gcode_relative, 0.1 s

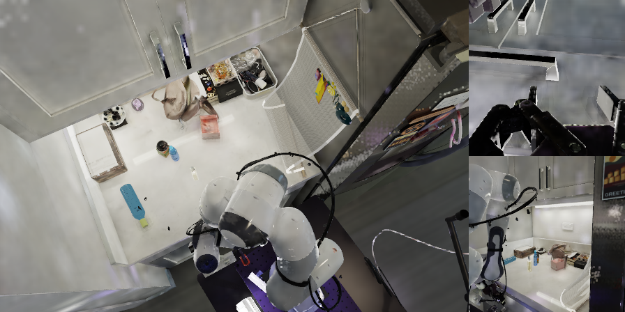R 316 177 -133, 37 -14 -92, 13 99 -10, 70. Camera 92 186 1379, 28 -19 -94, -56 -83 0

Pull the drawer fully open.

G91 G1 X0.6 Y-0.4 Z-4.5 A0.1 B0.0 C0.1 S69.7
